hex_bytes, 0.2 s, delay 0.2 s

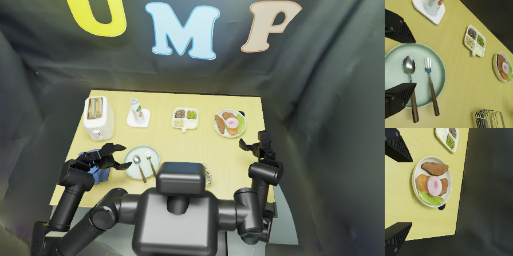R 335 1122 650, -17 57 81, 98 0 20, 108. L -323 1118 529, 50 73 47, 45 25 -86, 78. Camera 1266, 1 85 53, 100 -1 0

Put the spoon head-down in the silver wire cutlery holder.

80080080080080080000084A87E8037167AC9926D3
